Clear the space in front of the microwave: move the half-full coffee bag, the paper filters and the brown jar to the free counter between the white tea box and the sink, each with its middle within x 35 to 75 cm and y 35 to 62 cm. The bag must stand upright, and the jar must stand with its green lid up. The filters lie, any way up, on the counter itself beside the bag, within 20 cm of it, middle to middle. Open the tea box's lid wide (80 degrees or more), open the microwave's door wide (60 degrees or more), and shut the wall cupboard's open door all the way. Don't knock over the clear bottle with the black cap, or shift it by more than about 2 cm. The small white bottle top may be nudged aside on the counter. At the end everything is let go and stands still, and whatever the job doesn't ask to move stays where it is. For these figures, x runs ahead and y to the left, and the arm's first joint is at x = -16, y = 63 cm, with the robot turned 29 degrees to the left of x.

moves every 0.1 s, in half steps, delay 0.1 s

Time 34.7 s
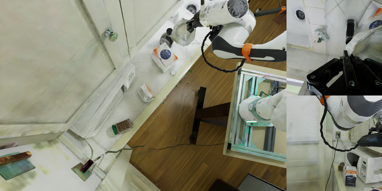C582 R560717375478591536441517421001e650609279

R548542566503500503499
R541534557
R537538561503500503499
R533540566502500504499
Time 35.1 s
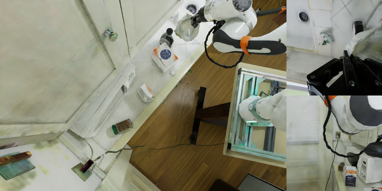C582 R567722383479591536439516422001e648610283

R532544576502502504499
R526538568
R523546571502502504499
R518554571499504504499
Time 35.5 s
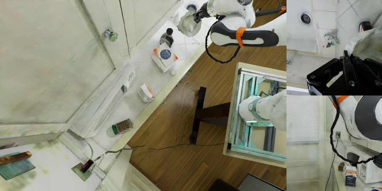C582 R572727392478591535436514424001e644612289

R517560578498504506499
R512550566499502504499
R502558565496504507499
R493566563492506509499
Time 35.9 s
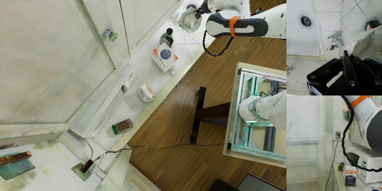C582 R575735401477592533433509426001e639616296

R487574566489508512499
R489558552493504508499
R483564546492504509499
R476570540488504511499
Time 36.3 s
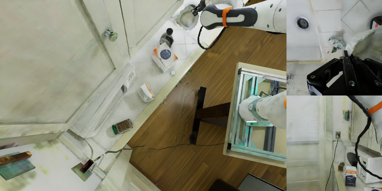C582 R574744408474592529429502430001e634622305

R469578539485506514499
R475568534487504512499
R475574531488504511499
R474578527487504512499
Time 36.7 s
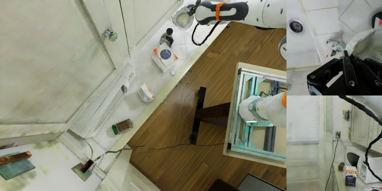C582 R571755412470592524426494433001e632629314

R469584526487504512499
R473570522488502511499
R477574520492500509499
R480578517492500509499
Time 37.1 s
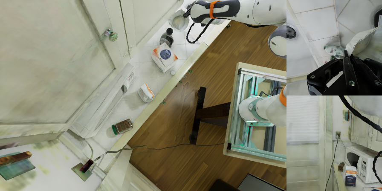C582 R567767415467593519424486437001e630637322

R483584514493500508499
R488578514496500507499
R492572515500498506499
R496556517503498505499
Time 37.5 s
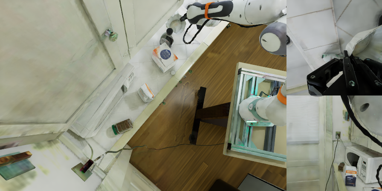C582 R565779414466593515424482438001e628646328

R498544517505498504499
R497536516505500504499
R498534514505500504499
R498522514506500505499
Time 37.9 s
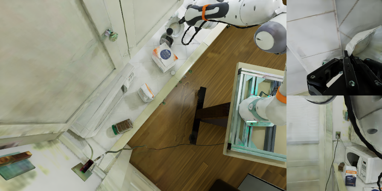C582 R565787415465593514424481438001e628651332

R499512513506500505499
R501502511505498504499
R502500510506498502499
R503500508506498502521
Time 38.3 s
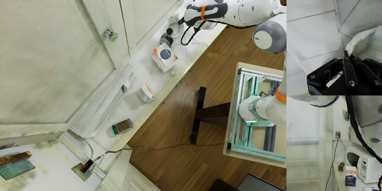C582 R564789416464592514424480438001e628654333

R503500508506498502521
R503500505504500501518
R505498504502500501509
hold
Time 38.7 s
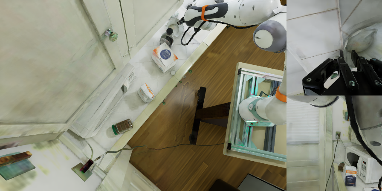C582 R564789417464592516424481438022e629654334

hold
hold
hold
hold
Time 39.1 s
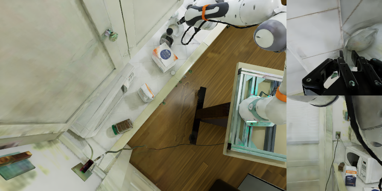C582 R564789417463592516424480437022e629654334

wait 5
R507482495
R515464492
R525438487
R537416479
R543402472
R547396464
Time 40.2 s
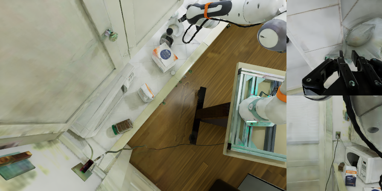C582 R565784418463591518424481437022e630651332

R539424462494498498500
R529454464493498499500
R519480466493498499500
R514496472493500499500
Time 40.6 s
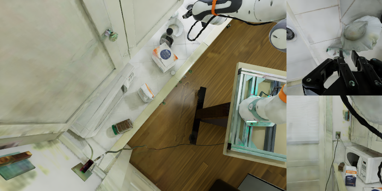C582 R570771417463591519424482437022e634641327

R510500477493500499500
R507498480493500499500
R505494486
R505492491
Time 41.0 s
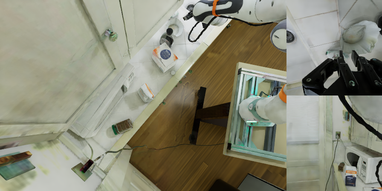C582 R571772414463591517425482437022e634640327

R505494497
R503496500
hold
hold
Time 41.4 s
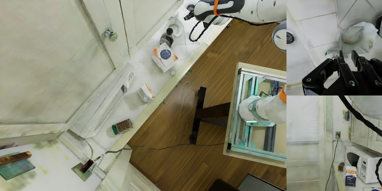C582 R571770413463592516425481437022e635638326

hold
hold
hold
hold
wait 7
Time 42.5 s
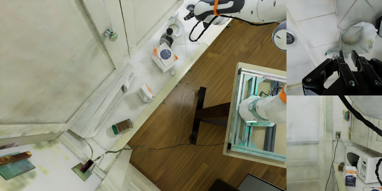C582 R571770413464592516424481437022e635638325

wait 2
R502476494
R504452483501500498500
R503428457502500494500
R501414429502498489500
R496418404500496484500
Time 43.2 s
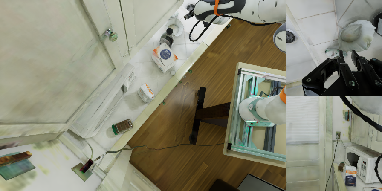C582 R571766413464592517424482438022e634635322

R494428391500496482500
R497442388501496480500
R507462416500496484500
R506470417500496484540
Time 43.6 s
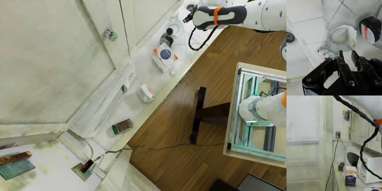C582 R566756400470594517423487437022e631627311

R504472416500496484540
R498470408500496482540
R498474424499496486539
R492474421499494486530
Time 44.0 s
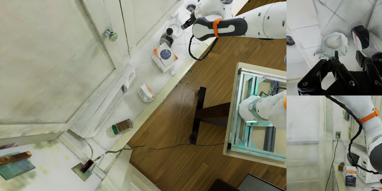C582 R564753389477596517423493436046e630622303

R490474420499494486522
R486474413500494484514
R491478431501494487505
R487478427501494487500
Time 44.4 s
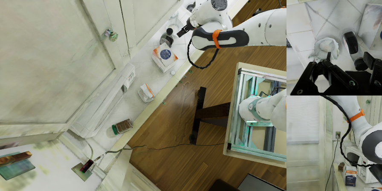C582 R559750378482597516424497435072e630619296

R485480426499496486500
R479478418500496484500
R484482436501496487500
R481482433502496489500
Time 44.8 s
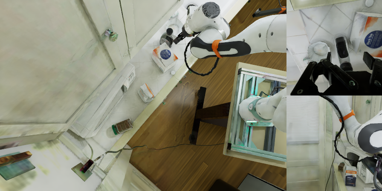C582 R554748368487598515425500434072e630617291

R481482433501496487500
R475482425502496486500
R482484442502496489500
R476482442503496487500
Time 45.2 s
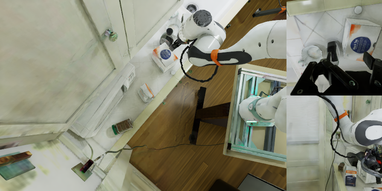C582 R549746357492599514426503433072e630616288

R472482441505496486500
R463482436506498484500
R468484451505498488500
R464484450506498487500
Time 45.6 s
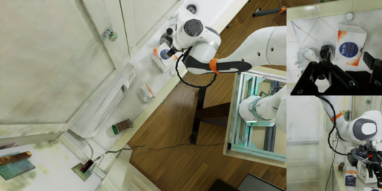C582 R545745348497599514426507433072e629616285

R462486449508500485500
R455486439509500484500
R460490455506500487500
R456494453508500485500
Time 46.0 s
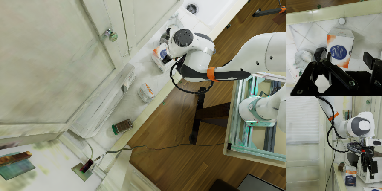C582 R539743337503599515426512434072e628616282

R452498455509500484500
R444500449512500484500
R452502461510500485500
R449502458510500485500
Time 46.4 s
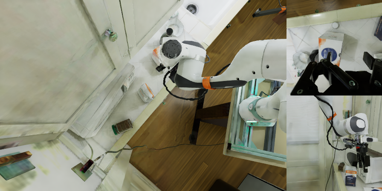C582 R533741327509598517426518435072e624617279

R447502457512502484500
R440500450513502485500
R449502464512502486500
R445504460512502486500
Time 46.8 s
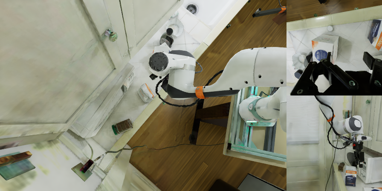C582 R527740318516597519426524437072e619619277

R443504458512502486500
R436504449513502485500
R447504464513500488500
R442506460513500488500
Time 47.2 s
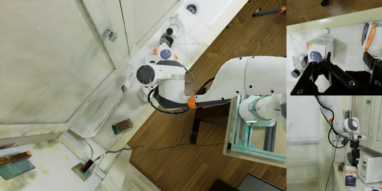C582 R521740308521595522426530439072e613623274

R440508459513502488500
R433508449512504486500
R444510464512502489500
R442518460512502489500
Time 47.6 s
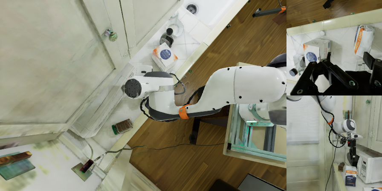C582 R514740299527593525427536442072e606629271

R444524461512502489500
R444524461512502489500
R450534469512502489500
R457540479511502491500
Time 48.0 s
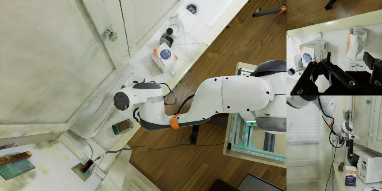C582 R508742291531591527428542444072e599635268

R467538492509500492500
R478536504507500495500
R484532512505500497500
R491526516505500497500
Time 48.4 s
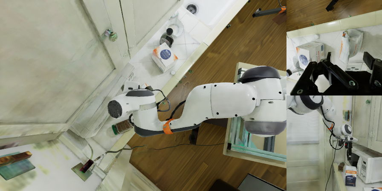C582 R505746287534589529429545446072e594642266

R493522518
R494522519
R494524519
R494524519
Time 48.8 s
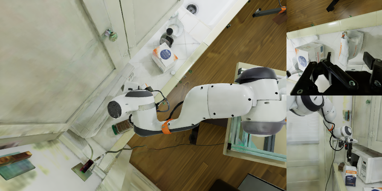C582 R505749287535589529429546446072e593644266

R493520518
R490516518
R490512518
R487510518
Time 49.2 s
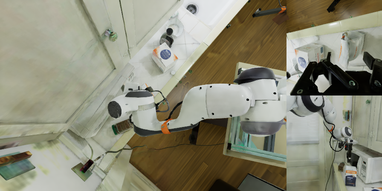C582 R506751288537588529429547447072e592644266

R487510518
R487510518
R488510514
R489508509
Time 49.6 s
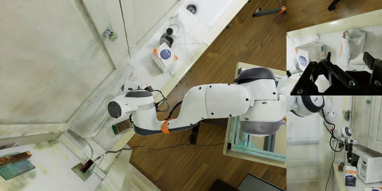C582 R506751289536588531430548447072e592645266

R492506503
R494502498
R498500496
hold
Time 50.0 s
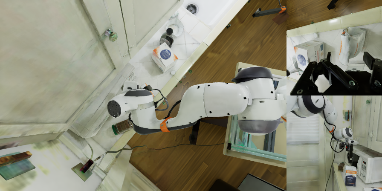C582 R505753290536588531430547447072e591646267

hold
hold
hold
hold
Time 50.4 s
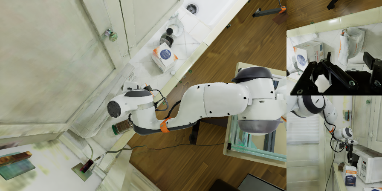C582 R504753290535588531430547447072e591646267

hold
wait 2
R511520509
R520542517
R527558524
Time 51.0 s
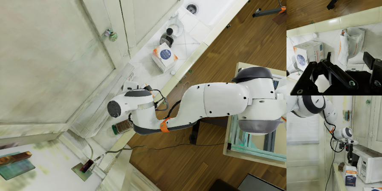C582 R504753290535588531429547447072e591646267

R533568526
R531564525
R530556521
R522534514
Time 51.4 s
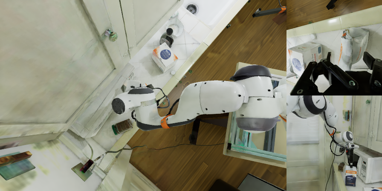C582 R508763294535588530429547447072e591647268

R515518508
R509504505503500500460
R507500504503500500460
R507500504503500500460
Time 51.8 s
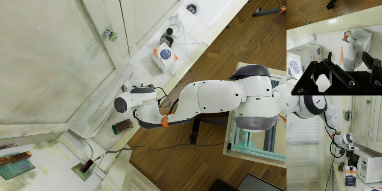C582 R509766295536588530430547447064e590648269

R506500502502500501460
R506500502502500501460
R506498502501500498460
R506496500501500498467
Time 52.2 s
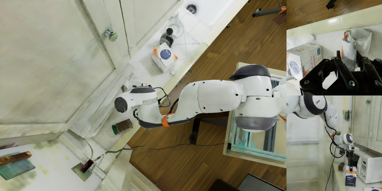C582 R509766295535588531429547447033e590648269

R507498498501500498476
R507500498501500498480
R507500498500500500480
R507500498498500499481
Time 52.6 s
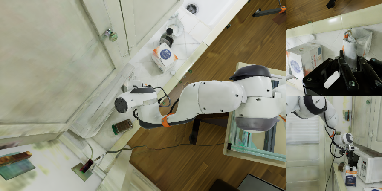C582 R509766295535588532429547447019e591647268

R507500498
R504500498
hold
hold
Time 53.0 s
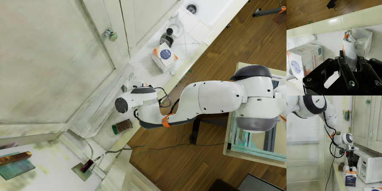C582 R510766295535588532429547447019e591647268

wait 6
R500482497
R500464497
R500438497
R500412497
R500420497
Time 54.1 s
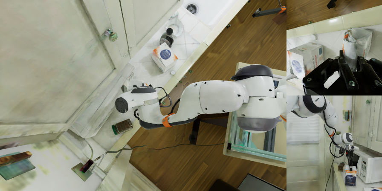C582 R510763295535588532429547447019e592646268

R501440496
R502464494
R504480495
R502486494
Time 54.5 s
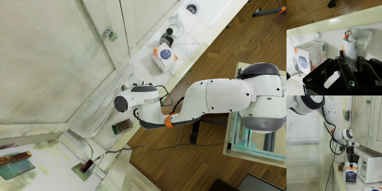C582 R510756296535588532429547447019e594642268

R500486494
R498486496
R494488498
R494494500
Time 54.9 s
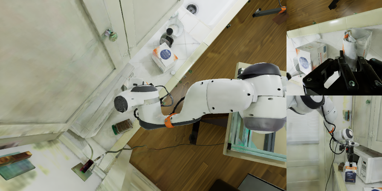C582 R511755295536588531430547447019e594642268

R494498500
R496502502
R496502502
R496502502
R496502502
R496504502
R496504502
R497504500
R497504500
R497506500
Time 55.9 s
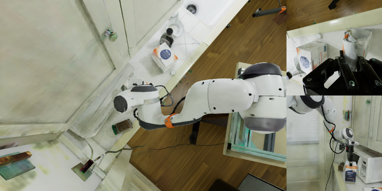C582 R510754295535588531429547447019e595641268

R497506500
R499504502
hold
hold
hold
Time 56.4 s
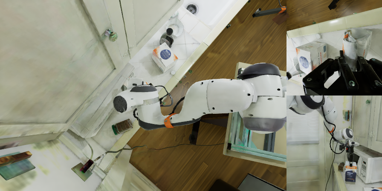C582 R510755295536588531430547447019e594642268

hold
R506468505503500500490
R512438508504498501490
R527414521510494504490
R545396534514490505490
R577394554524484505490
